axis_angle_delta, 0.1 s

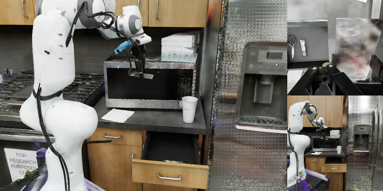R 604 122 276, 14 -10 -98, 89 45 8, 60. Camera -383 -598 608, 76 55 -35, 59 -81 0

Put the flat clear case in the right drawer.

position: -0.9 -2.8 -1.9; rotation: 0.84 -0.41 0.36 2.8; gripper: 1.9
